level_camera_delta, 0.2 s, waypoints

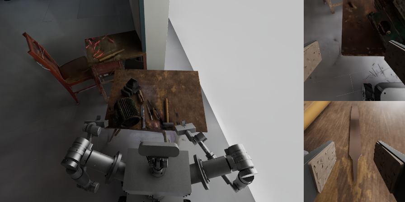R 241 1248 629, -15 57 81, 98 0 18, 46. L -408 1134 581, 2 82 57, 100 -1 -3, 78. Camera 1288, -1 82 57, 100 1 0

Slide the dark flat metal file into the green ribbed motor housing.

R500503500499500500495 L500500501500500500500
